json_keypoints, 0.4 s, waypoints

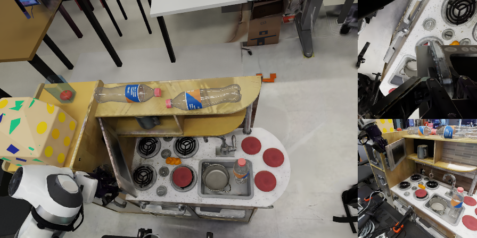R 479 190 348, 21 -31 -93, 85 53 1, 19. Camera 308 -202 1141, 47 22 -85, 11 -97 -19
{"arm": {"points": [454.1, 227.0, 459.0, 462.6, 179.5, 347.5, 495.5, 199.8, 348.0]}}

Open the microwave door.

{"arm": {"points": [453.0, 250.9, 460.8, 465.1, 208.3, 348.8, 483.1, 218.1, 348.9]}}
